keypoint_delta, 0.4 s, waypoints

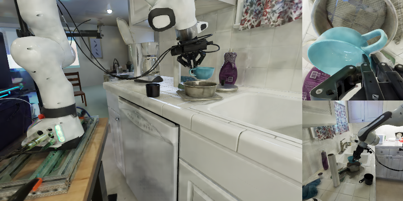R 206 68 736, 31 85 42, -92 16 36, 5. Camera 198, -1 28 96, 100 3 0

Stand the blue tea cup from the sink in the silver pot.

R496521502498499500508499496
